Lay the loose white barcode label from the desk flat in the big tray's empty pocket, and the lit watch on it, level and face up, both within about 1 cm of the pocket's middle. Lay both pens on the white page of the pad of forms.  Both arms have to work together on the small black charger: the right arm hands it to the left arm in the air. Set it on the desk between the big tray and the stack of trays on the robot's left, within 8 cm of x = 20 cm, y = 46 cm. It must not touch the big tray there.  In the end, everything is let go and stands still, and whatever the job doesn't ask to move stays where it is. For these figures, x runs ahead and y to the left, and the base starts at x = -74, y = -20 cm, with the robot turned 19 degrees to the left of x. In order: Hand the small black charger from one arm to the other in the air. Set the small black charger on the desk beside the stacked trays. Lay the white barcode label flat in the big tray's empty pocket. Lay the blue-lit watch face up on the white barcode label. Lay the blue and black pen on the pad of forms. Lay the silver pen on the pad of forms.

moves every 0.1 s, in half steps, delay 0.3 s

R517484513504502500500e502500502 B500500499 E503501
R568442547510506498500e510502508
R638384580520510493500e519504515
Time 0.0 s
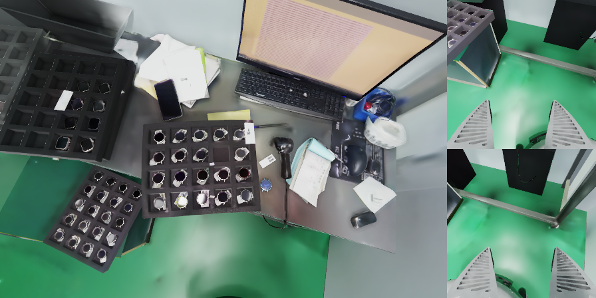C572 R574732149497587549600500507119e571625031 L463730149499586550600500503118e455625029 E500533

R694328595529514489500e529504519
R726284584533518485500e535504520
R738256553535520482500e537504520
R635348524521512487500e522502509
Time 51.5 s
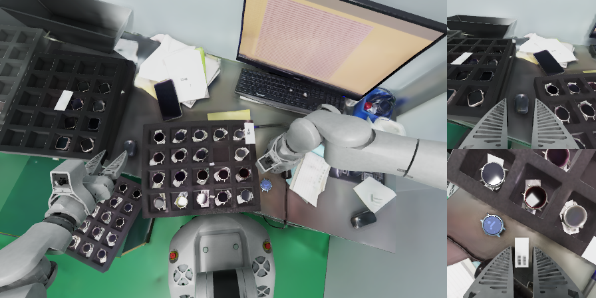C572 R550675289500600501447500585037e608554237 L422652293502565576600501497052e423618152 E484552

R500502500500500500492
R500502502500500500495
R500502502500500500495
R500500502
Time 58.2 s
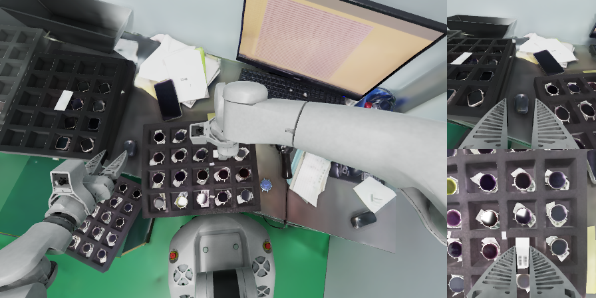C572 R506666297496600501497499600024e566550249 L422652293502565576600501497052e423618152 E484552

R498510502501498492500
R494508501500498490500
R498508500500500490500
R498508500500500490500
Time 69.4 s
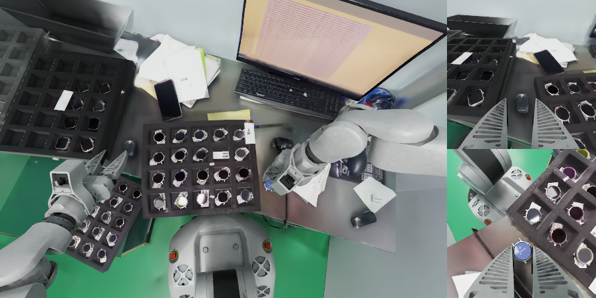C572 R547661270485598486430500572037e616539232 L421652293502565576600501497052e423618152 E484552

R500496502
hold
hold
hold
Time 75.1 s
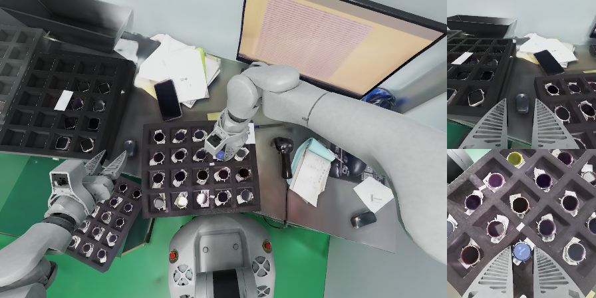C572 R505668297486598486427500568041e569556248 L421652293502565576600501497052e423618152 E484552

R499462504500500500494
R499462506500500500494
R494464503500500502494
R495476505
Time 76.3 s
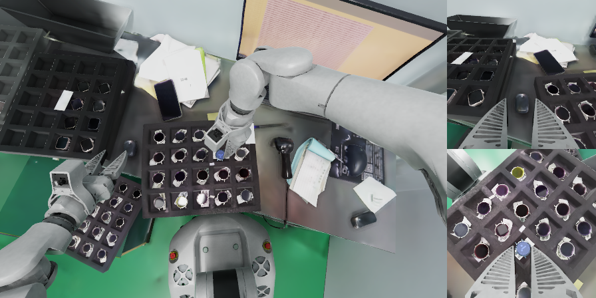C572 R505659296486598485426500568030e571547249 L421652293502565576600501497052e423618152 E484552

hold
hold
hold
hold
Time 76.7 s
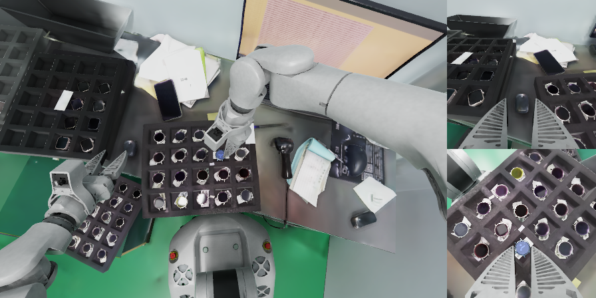C572 R505658297486598486426499568030e571547249 L421652293502565576600501497052e423618152 E484552

R508504513502506498500e502502500
R534508545506522497500e512506500
R571512584511540494500e526514500
R611518607513554490500e538522498
R646522612512564486500e540528495
R665522603514566486500e544526495
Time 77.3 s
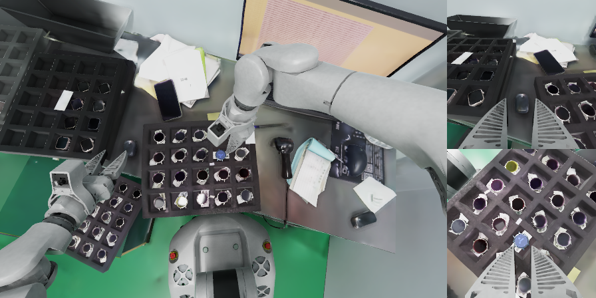C572 R510658303486599490433498574030e573547249 L421652293502565576600501497052e423618152 E484552

R668520582512562486500e543524493
R647518555508550487500e533522493
R598514530505532491500e519516495
R542510509501514496500e508508499
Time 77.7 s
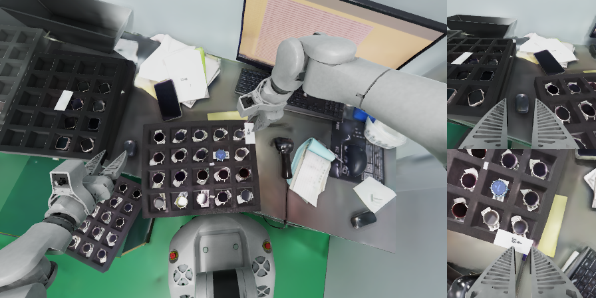C572 R542661326495600505475493597030e581551248 L421652293502565576600501497052e423618152 E484552

R512506500
R504506497
R504506497
R504506497
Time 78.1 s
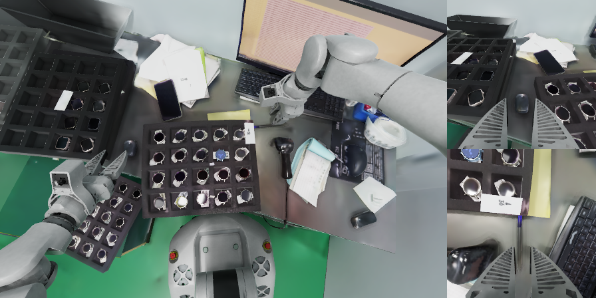C572 R554662330500600508488492599030e584553247 L421652293502565576600501497052e423618152 E484552

R504506497
R502506498
R502504500
hold
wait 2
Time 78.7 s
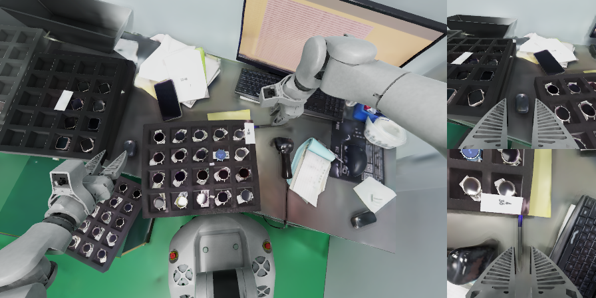C572 R554662330500600508488492599030e584553247 L421652293502565576600501497052e423618152 E484552

hold
R507518503e498516498
R523550504e493542495
R527560502e493548495
R514536500e495528497
R502512500
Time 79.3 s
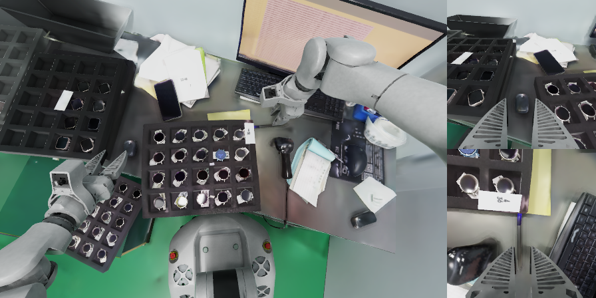C572 R556665330500600508489492599030e584555247 L421652293502565576600501497052e423618152 E484552

hold
hold
hold
R493504497
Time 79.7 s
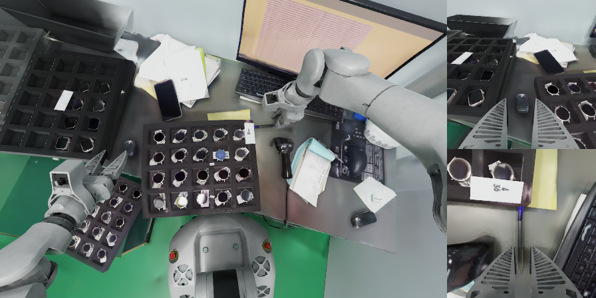C572 R558671331500600508489492599030e583560246 L421652293502565576600501497052e423618152 E484552

R485506492
R489514496
R496520501
R500518500
R498512500
R498506502
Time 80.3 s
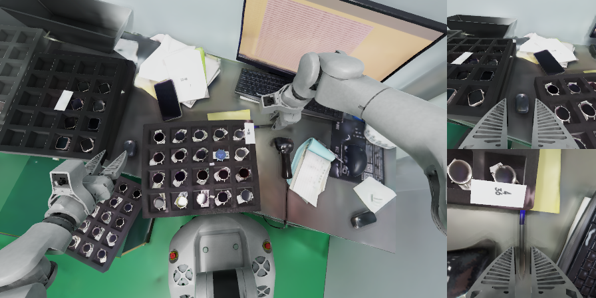C572 R557673330500600508488492599030e583561246 L421652293502565576600501497052e423618152 E484552

R498504500500500502495
R496500501500500502495
R498498500500500500492
R496498503500500500492
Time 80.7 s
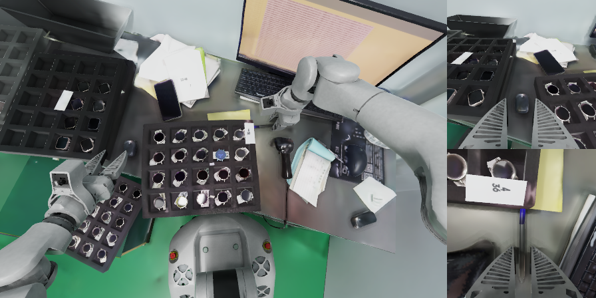C572 R557675330500600508488492599027e582563246 L421652293502565576600501497052e423618152 E484552

R499498504500500500492
R500500502500500500492
R498502498500500500493
R498502498500500500495
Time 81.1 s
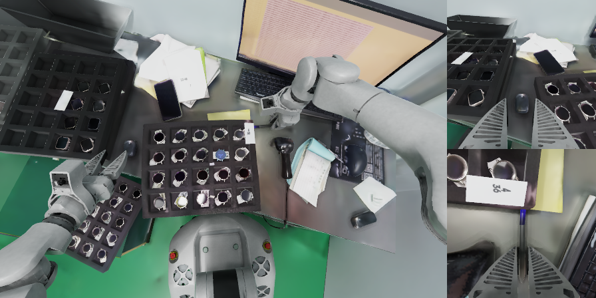C572 R557675330500600508489492599017e582563246 L421652293502565576600501497052e423618152 E484552

hold
R503498504
hold
hold
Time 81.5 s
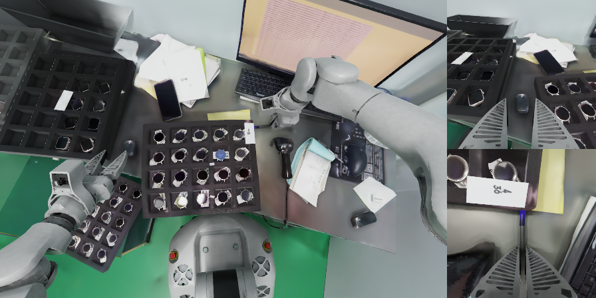C572 R556675329500600508488492599009e582563246 L421652293502565576600501497052e423618152 E484552

R500488500
R500476500
R503468504
R505466503
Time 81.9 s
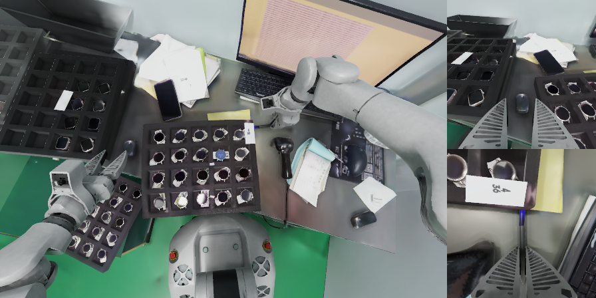C572 R556675329500600508488492599009e582562246 L421652293502565576600501497052e423618152 E484552

R504468501
R504468501
R504468501
R505472503
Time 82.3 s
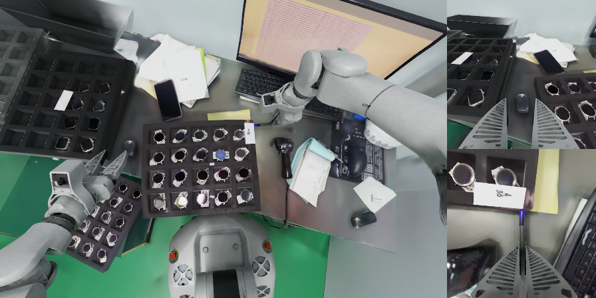C572 R556669329500600508488492599009e584558247 L421652293502565576600501497052e423618152 E484552

R505472503
R504470501
R504468501
R506470501
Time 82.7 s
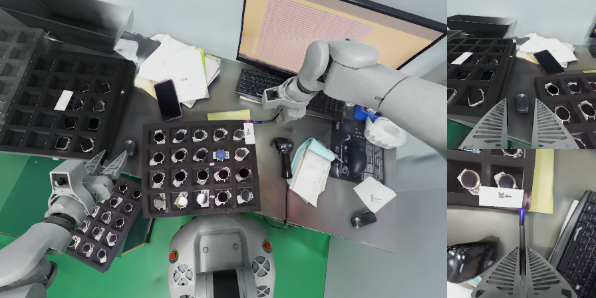C572 R557664330500600508488492599009e586554247 L421652293502565576600501497052e423618152 E484552

R506470501
R504468501
R504468501
R504472501
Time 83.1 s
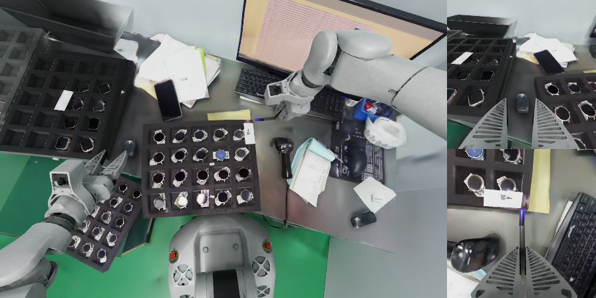C572 R557658330500600508488492599009e587550247 L421652293502565576600501497052e423618152 E484552

R504484501
R502496502e496488503
Re496490503
R497494505
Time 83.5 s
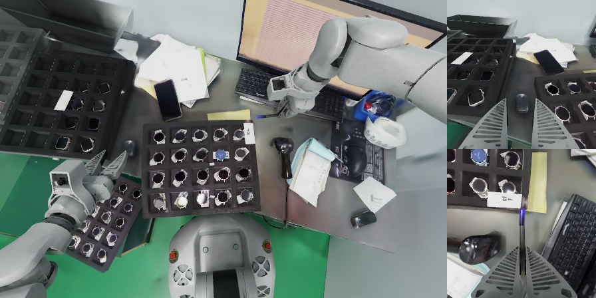C572 R557652330500600508488492599009e588546247 L421652293502565576600501497052e423618152 E484552

R498496502
hold
hold
hold
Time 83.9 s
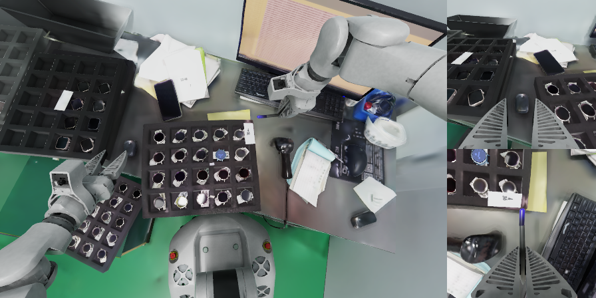C572 R558652329500600508488492599009e588545247 L421652293502565576600501497052e423618152 E484552

hold
hold
hold
hold
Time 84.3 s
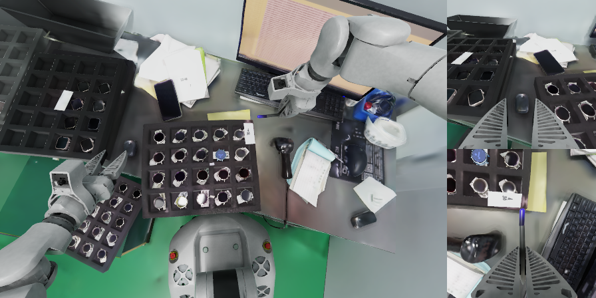C572 R558652330500600508489492599009e589544247 L421652293502565576600501497052e423618152 E484552

R509498505502496498500e504498499
R538488510505486493500e521484494
R577476514510472488500e546466486
R599466508512460486500e567450475
R604464489508452485500e579444463
R597470460504444487500e585444450
R578484422497440494500e591446436
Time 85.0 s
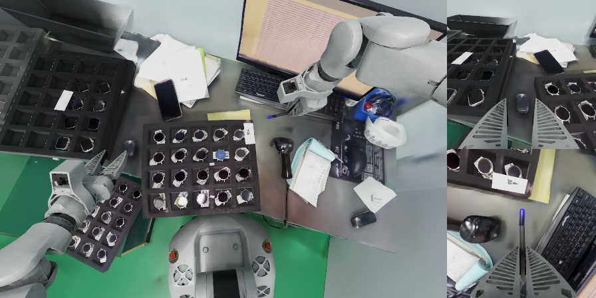C572 R568650331505599513473489596009e595540244 L421652293502565576600501497052e423618152 E484552

R550496386492440501500e589454427
R524504364487442508500e583466424
R498508354486446512500e569478428
R484508363486454512500e556488436
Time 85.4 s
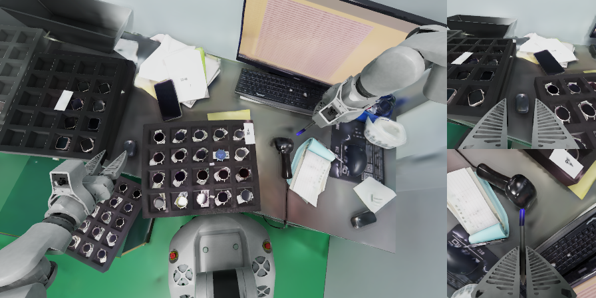C572 R589647315507599515432493573009e613529232 L421652293502565576600501497052e423618152 E484552

R475504387488464512500e541496451
R482502430493478509500e525500467
R492498475499492504500e512500486
hold
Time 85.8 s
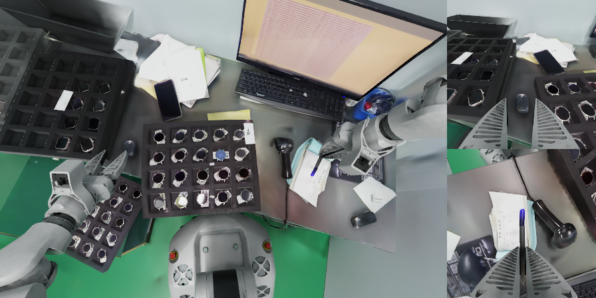C572 R587650287496600505412494547009e624525220 L421652293502565576600501497052e423618152 E484552

hold
hold
hold
hold
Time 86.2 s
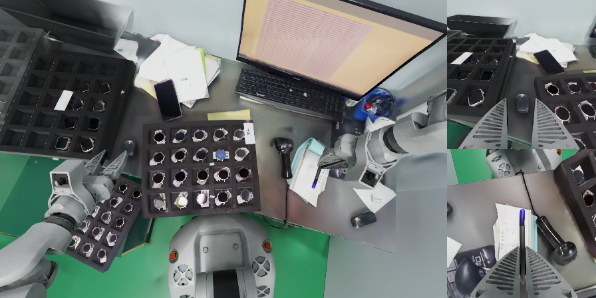C572 R586649284493600504411492544009e627526217 L421652293502565576600501497052e423618152 E484552

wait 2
R500512500
R500524498
R499534492e510538498
R498536490e512544496
R502540486
R500538488
R499536492
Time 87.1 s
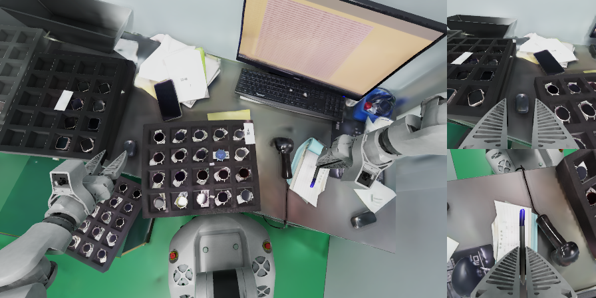C572 R586653285494600505410492544009e627528217 L421652293502565576600501497052e423618152 E484552

R499524494e506528499
R497524496e504530499
R501534492
R503538493
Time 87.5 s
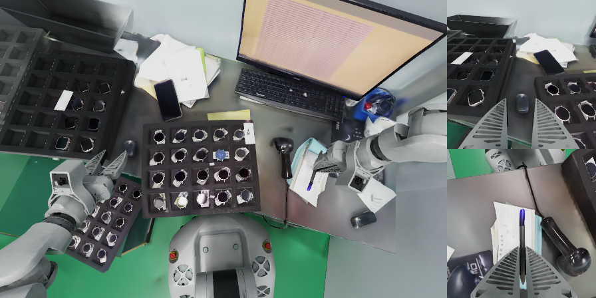C572 R586659284494600505410492544009e628533217 L421652293502565576600501497052e423618152 E484552

R502534498
R500532498
R500530498
R500520498
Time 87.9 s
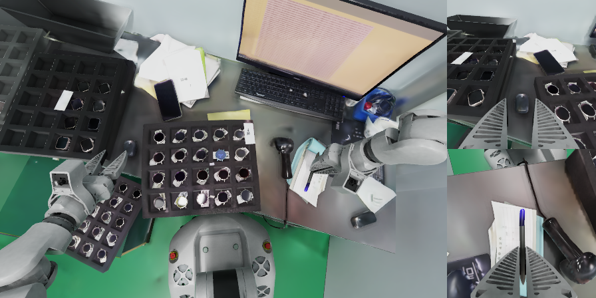C572 R586665283493600504411492544009e628537218 L421652293502565576600501497052e423618152 E484552

R500516498
R498518500
R500516500
R500512500
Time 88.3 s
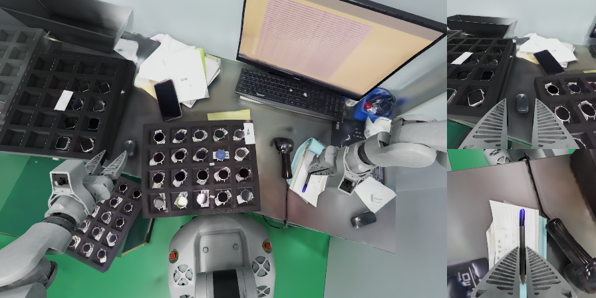C572 R586668282493600504411492544009e627539219 L421652293502565576600501497052e423618152 E484552

R500508500500500500521
R498506500500500500521
R498504498500500500513
R498504498
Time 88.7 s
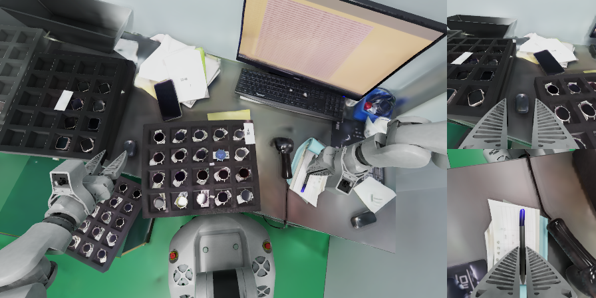C572 R586670282493600504411492544012e627539219 L421652293502565576600501497052e423618152 E484552

hold
hold
R500490500
R500478500
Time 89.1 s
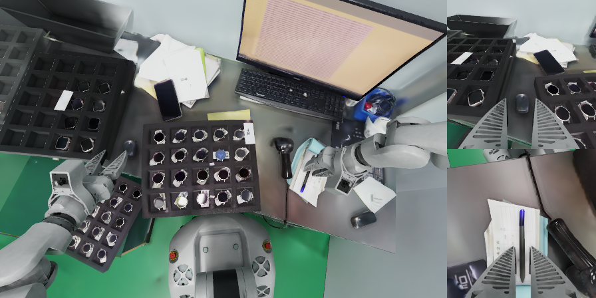C572 R586670282494600504411492544027e627539219 L421652293502565576600501497052e423618152 E484552

R498468500
R498466498498500500496
R498468498
R498476500e508502489
R500488500e507506491
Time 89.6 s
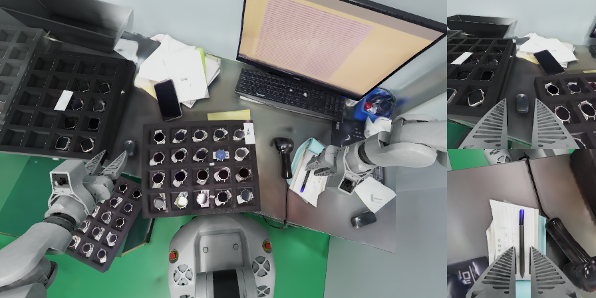C572 R586666282494600504411493544027e628538218 L421652293502565576600501497052e423618152 E484552

R499498496
R501502492
R503504493
R503502495
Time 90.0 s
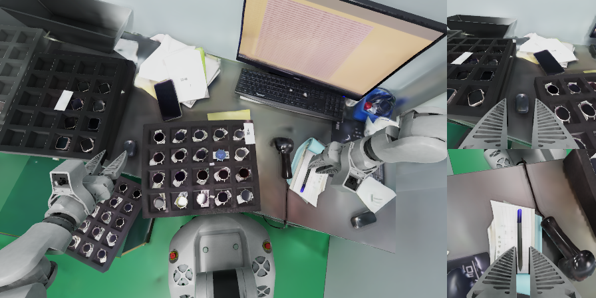C572 R585662283494600505411492544024e628538217 L421652293502565576600501497052e423618152 E484552

R501502496
R501502496
hold
hold
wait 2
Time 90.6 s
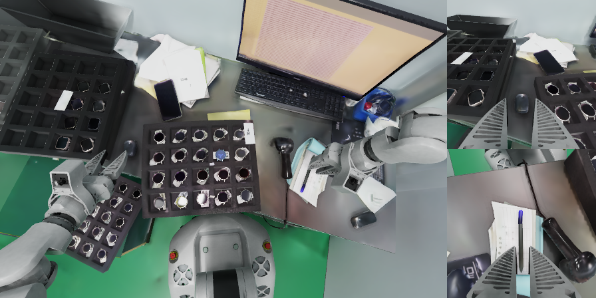C572 R586663283494600504411493544024e629538217 L421652293502565576600501497052e423618152 E484552

R499500504500504502500e502500498
R497498517503512504500e500500500
R494494537505524505500e498500502
R495490558507536507500e497500505
R500486571508544509500e495500507
R509486580508554509500e493500509
R522486584510562509500e494498511
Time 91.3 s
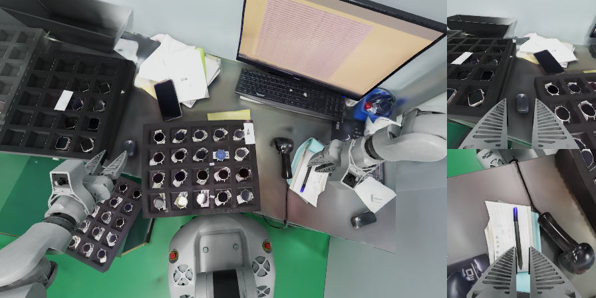C572 R585662288491599507419489557024e628538217 L421652293502565576600501497052e423618152 E484552

R536488583507566507500e492498511
R553488576505572505500e490500514
R566490566503574506500e490500514
R575494547499576504500e490500512
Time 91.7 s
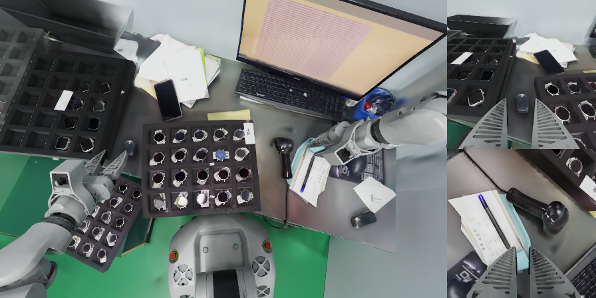C572 R589659303489598516450481585024e627538219 L421652293502565576600501497052e423618152 E484552

R580498527496576503500e490502514
R576502508492574501500e490502514
R571504488488570500500e490502514
R562506472486566500500e490502514
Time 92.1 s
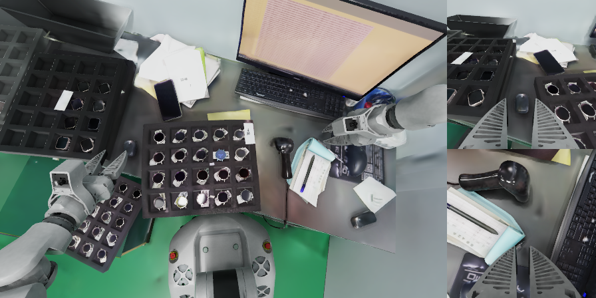C572 R601657312494598520496480598024e626537221 L421652293502565576600501497052e423618152 E484552

R550508457486560500500e491500510
R535504454486552500500e493500509
R525504453484544503500e493502509
R516502459486534502500e493502509
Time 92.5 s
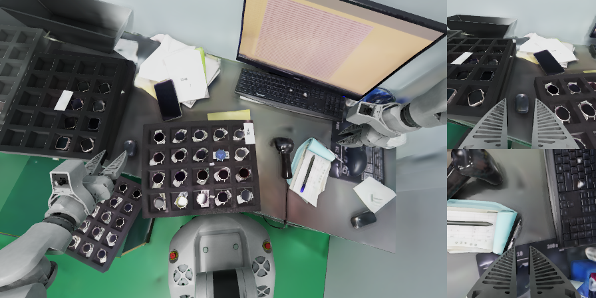C572 R613658308501599512543489589024e624538223 L421652293502565576600501497052e423618152 E484552

R507502466490526500500e495502507
R501500480494516501500e497500505
R501502492498506500500e498500502
hold
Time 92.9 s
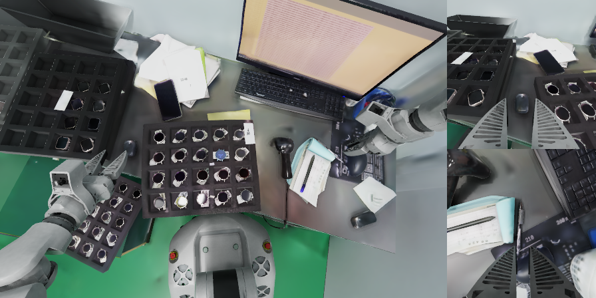C572 R618659298501600501569498573024e623538224 L421652293502565576600501497052e423618152 E484552

hold
hold
hold
hold
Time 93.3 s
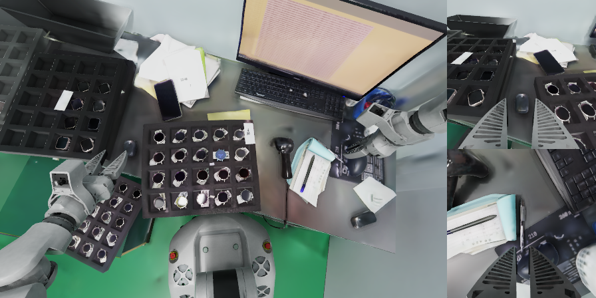C572 R618659297501600500570499571024e623538225 L421652293502565576600501497052e423618152 E484552

hold
R502522500e497512505
R506566497e495534509
R507582491498498500500e495544509
R502550489e497528505
R501518494
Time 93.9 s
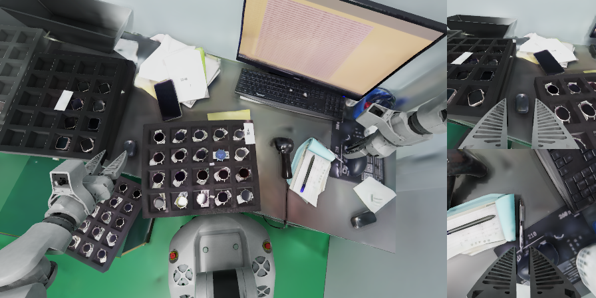C572 R618662298501600501571499571024e623539225 L421652293502565576600501497052e423618152 E484552

R500504502
R500504502
hold
hold
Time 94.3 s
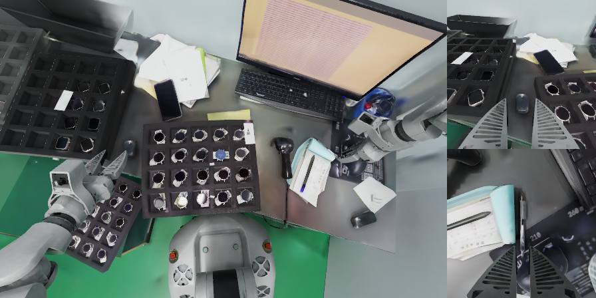C572 R619670296501600500571500571024e622543226 L421652293502565576600501497052e423618152 E484552

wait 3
R500512500
R500522500
R500524498
R498522498
R496514499
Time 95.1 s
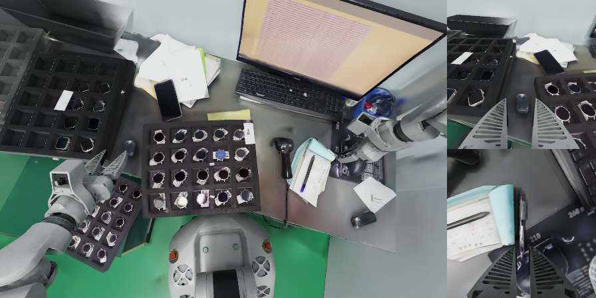C572 R619671296501600500570499571024e622544226 L421652293502565576600501497052e423618152 E484552

R496510499
R496504501500500500494
R498502498500500500494
R496500499500500502489
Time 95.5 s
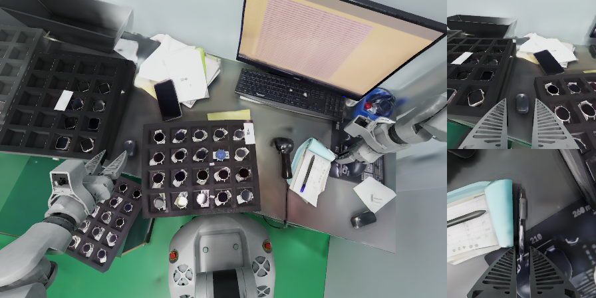C572 R619675296501600500570499571024e621546227 L421652293502565576600501497052e423618152 E484552

R496500499500500502490
R498496500500500500492
R502496502
hold
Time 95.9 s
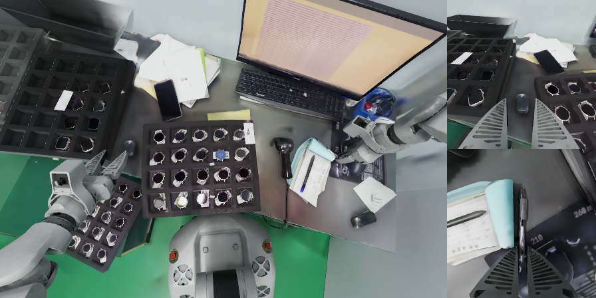C572 R619675296501600500570499572011e621547227 L421652293502565576600501497052e423618152 E484552

hold
R502486502
R502474502
R502468502
R504468501
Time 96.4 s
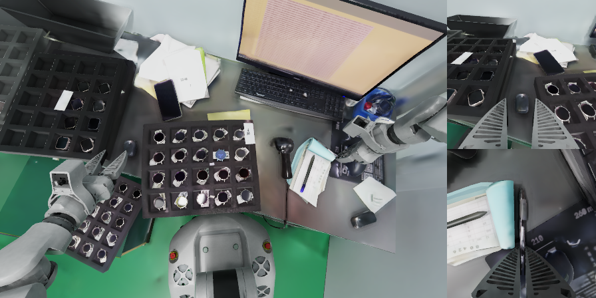C572 R619675296501600500570499572007e621546227 L421652293502565576600501497052e423618152 E484552

R504466501
R504466501
R505480503
R503480504
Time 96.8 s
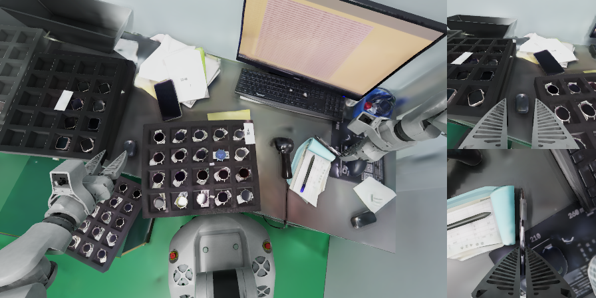C572 R619669296501600500570499572007e622543226 L421652293502565576600501497052e423618152 E484552

R504474501
R504468501
R504468501
R504468501
